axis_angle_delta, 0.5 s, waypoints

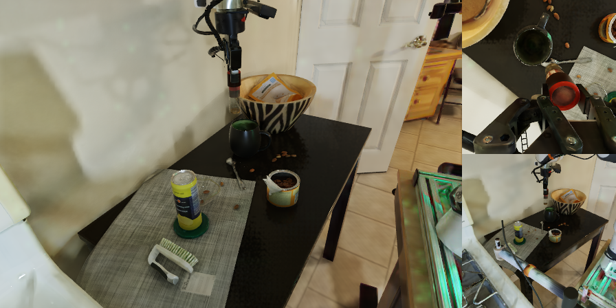R 609 -123 284, -2 -2 -100, -57 82 0, 39. Camera 281 588 537, 37 -75 -54, -91 -41 -4

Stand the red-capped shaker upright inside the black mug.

position: -1.0 -4.6 -2.2; rotation: 0.61 -0.58 0.54 1.8; gripper: 1.6
